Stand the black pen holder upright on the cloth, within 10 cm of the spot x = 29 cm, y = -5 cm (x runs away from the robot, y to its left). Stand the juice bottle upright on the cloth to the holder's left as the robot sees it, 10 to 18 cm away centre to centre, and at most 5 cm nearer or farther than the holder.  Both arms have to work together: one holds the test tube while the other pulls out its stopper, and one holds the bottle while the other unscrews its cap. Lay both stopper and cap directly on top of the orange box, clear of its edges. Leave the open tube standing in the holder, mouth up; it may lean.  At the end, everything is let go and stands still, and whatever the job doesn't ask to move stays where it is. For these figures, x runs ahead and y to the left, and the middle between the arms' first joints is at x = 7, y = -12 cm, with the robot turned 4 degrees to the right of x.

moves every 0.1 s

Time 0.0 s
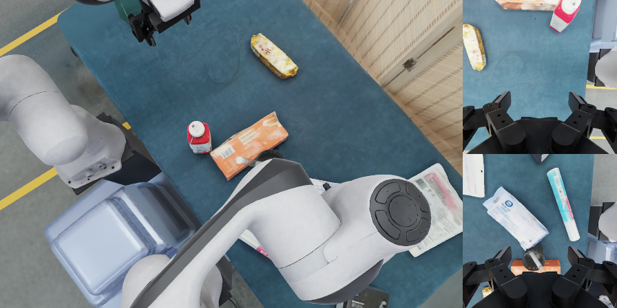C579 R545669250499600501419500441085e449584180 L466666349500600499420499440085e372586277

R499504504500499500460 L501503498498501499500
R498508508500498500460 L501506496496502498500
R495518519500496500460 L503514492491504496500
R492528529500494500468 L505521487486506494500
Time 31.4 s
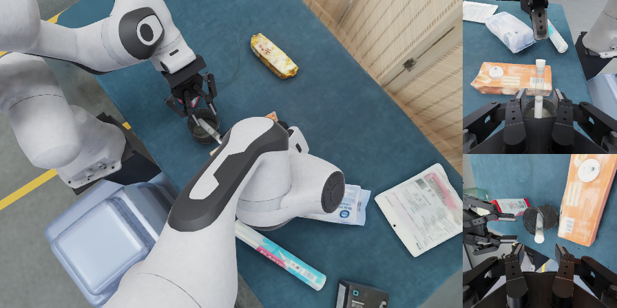C579 R499693290449577539550563440048e464577193 L484701310539570440419495441042e387578296

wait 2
R498503501 L502503497
R496505502500501499500 L504507494
R492512507500502499500 L509516486501501499500
R488518511 L514525479
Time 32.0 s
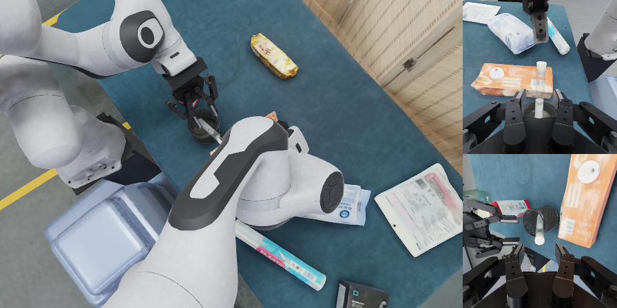C579 R499694292450577540549563440048e465577194 L486701308542569441421496439042e388578296

R484523512 L515532475502503500500
R483526512498501500500 L515537475501504501500
R486522510 L513534482501504502500
R490517508 L511529489500504502500
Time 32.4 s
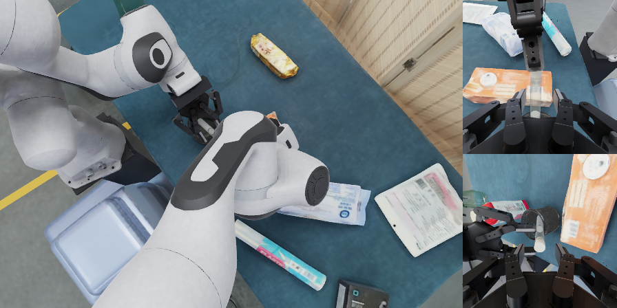C579 R495700294451577540548563438048e469577198 L488708301542569442421498439042e393577298

R494510506 L510521496500503502500
R496504505 L510514500
R497501505 L510510502
R497499505 L509508502
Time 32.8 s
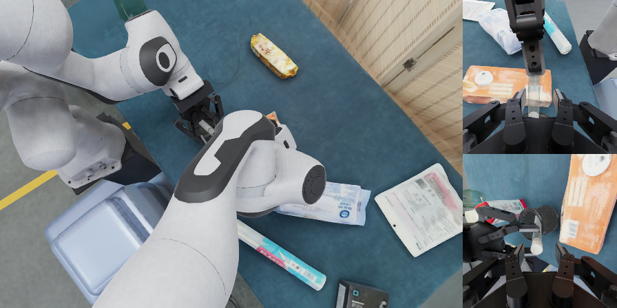C579 R495702295450577539548562438048e470576200 L489710300542570441420497440042e397576300

R497499505 L509508501
R497499505 L508508501
R498499504501500499460 L507509501501502501460
R498500503501500499460 L504510500500502502460
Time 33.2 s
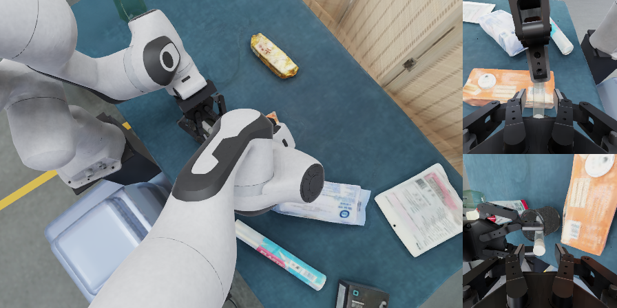C579 R494702296451577540548562438040e470576200 L491710300541570442419498441034e399576300

R499500501500500499460 L500509500500501502460
R500500500500500500468 L498507500499501501474
R498499500500499501482 L497505500499500501483
R497500499500499501482 L495505499499500501483
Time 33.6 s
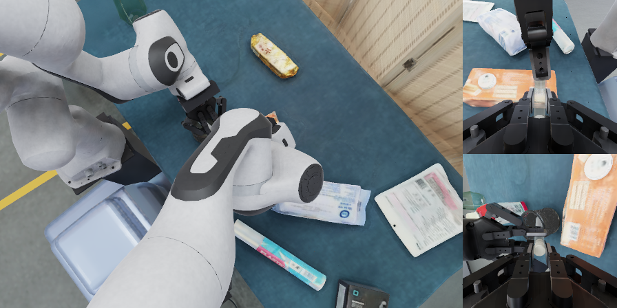C579 R495702296452578540549562438018e470576200 L492711300541570441419498441017e402576301

R497499499500499501482 L495504499499500501483
R497499499 L495504499
R497499499 L495504499
R497499499 L495504499
R497499499 L496504499
R498497498 L496504499
R499496497 L496504499
R502490494 L496504499
R504485491 L496504499
R507479487 L496504499
R510473483 L496504500
R511472483 L496505501
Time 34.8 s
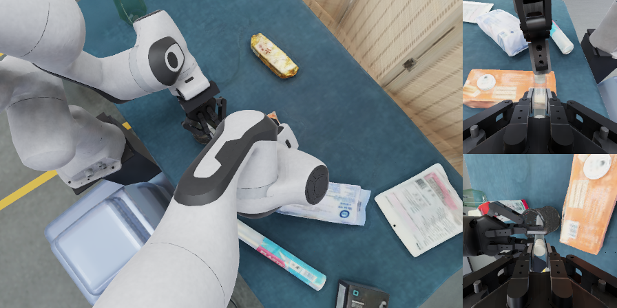C579 R496700294450577540549563440018e469577198 L492711300541570441419498442017e402576301

R510473484 L496505501
R508479488 L496505501
R510488488498503497490 L495505501
R511495488498503497490 L495505500
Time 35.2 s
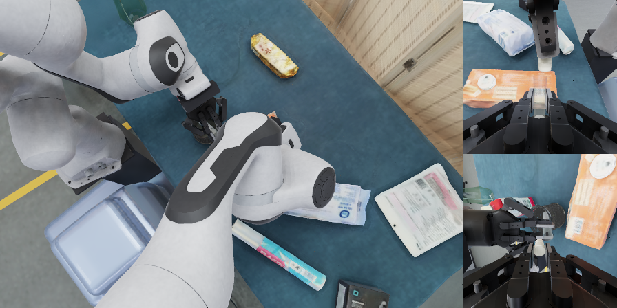C579 R495694294448575541548565442018e465577194 L492711300541570441419498442017e402576301

R512499488497503497490 L494505500
R512500487497503497490 L494505500
R512500487497503497490 L494504500
R510499489498503497490 L494504500
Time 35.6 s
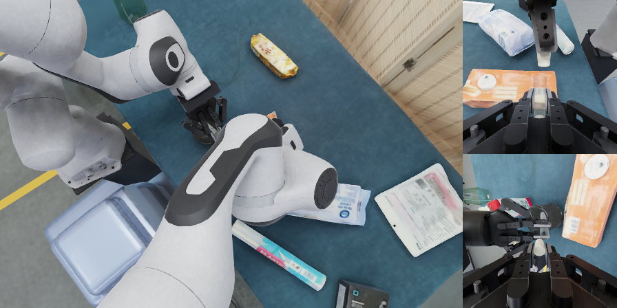C579 R497694292449576540548563440018e465577193 L492711300541570441419498442017e402576301

R507499492499502498490 L494504500
R503499496 L494504500
L494504500
L494504500
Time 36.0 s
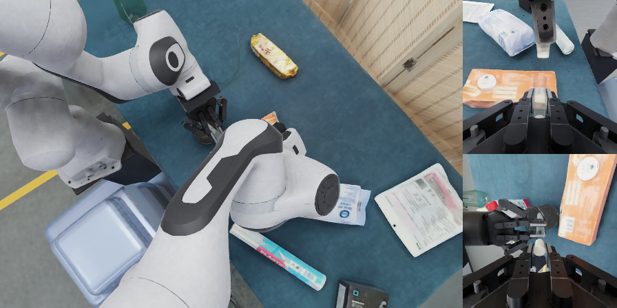C579 R498693290451577540548562439018e463578192 L492711300541570441419498441017e402576301

L494504500
R500501502 L494504500
R500501502 L494504500
R500501502 L494504500
R500501502 L494504500
R500501502 L494504500
R500501502 L494504500
R500501502 L494504500
R500501502 L494504500
R500501502 L494504500
R500501502 L494504500
R500501502 L494504500
R500501502 L494504500
R500501502 L494504500
L494504500
L494504500
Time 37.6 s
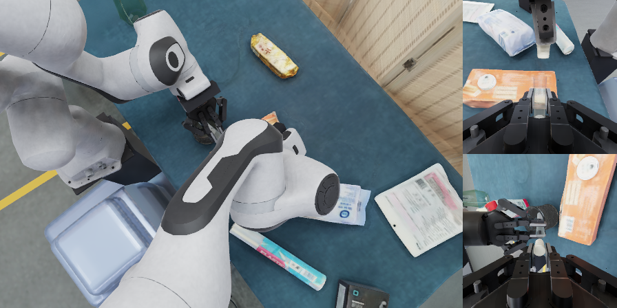C579 R498694290451577540548562439018e463578192 L492711300541570441419498441017e402576301

L494504500
L494504500
L494504500
L494504500
L494504500
R502501501498500498490 L494504500
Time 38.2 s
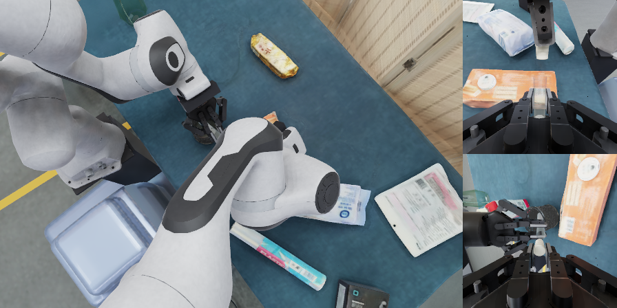C579 R498694291451578540549562439018e464578192 L492711300541570441419498441017e402576301

R504502502495500496490 L494504500
R510504506488500491490 L494504500500500501533
R515506510483501487490 L494504500500500501533
R520513515479501484490 L494504500500500501533
